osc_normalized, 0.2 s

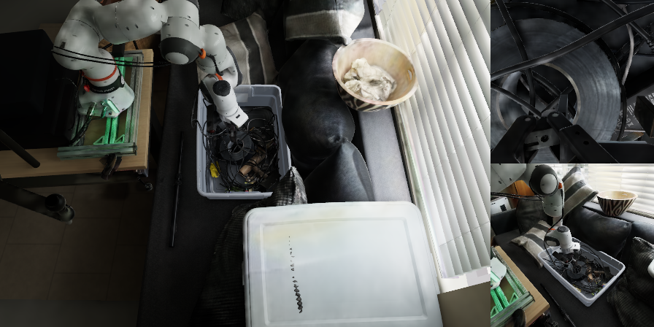R 467 -37 -255, 12 0 -99, 3 100 0, 68. Camera 472 -891 1128, 2 45 -89, 100 -6 -1

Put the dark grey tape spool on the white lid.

[0.000, -0.002, -0.003, 0.002, 0.005, -0.002, -0.56]
